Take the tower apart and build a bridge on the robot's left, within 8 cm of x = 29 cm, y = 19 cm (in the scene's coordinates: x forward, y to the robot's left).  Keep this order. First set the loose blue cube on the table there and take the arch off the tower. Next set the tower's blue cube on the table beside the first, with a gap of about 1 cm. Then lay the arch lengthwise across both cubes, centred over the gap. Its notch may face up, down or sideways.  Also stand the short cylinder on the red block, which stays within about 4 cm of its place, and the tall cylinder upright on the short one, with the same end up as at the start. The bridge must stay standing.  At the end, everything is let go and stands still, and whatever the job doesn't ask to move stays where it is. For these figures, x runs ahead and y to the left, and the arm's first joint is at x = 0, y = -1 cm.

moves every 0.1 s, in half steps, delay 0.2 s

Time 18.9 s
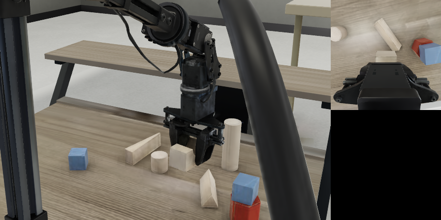C524 R506578380499600499419500558029

R454538513498460500490
R458542510498462502490
R467542505498466502490
R473546502496474501490
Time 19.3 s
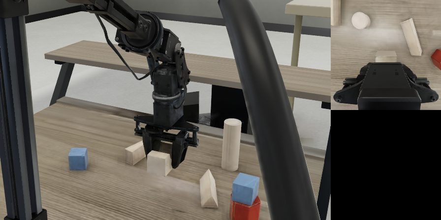C524 R499581383501600502408500539029

R482530501496484501490
R486528500498488502490
R488530500498488500490
R488528496496490499490
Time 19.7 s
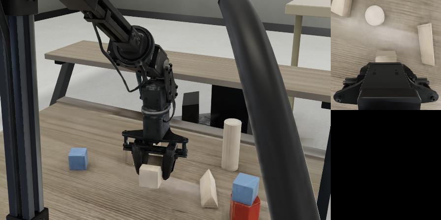C524 R495587384500600501404500527029

R490524497498492502490
R492522497498494502490
R494524497
R494520497
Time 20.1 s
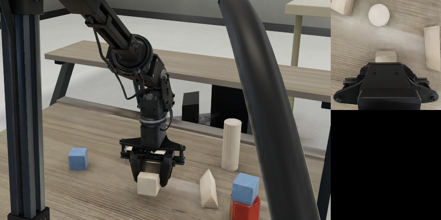C524 R494591384500600501403500524029

R494520497
R494520497
R494518497
R493514495
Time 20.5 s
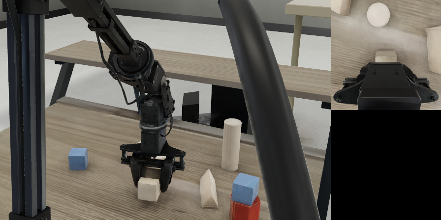C524 R495593385500600501403500524029

R493510495
R494508497
R494508497
R494508497
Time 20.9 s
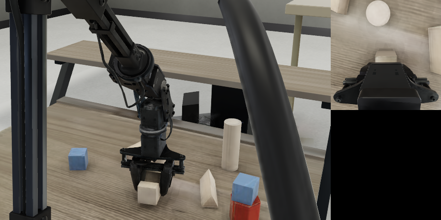C524 R494594384500600501403500524029

R496506497
R498504500
hold
hold
hold
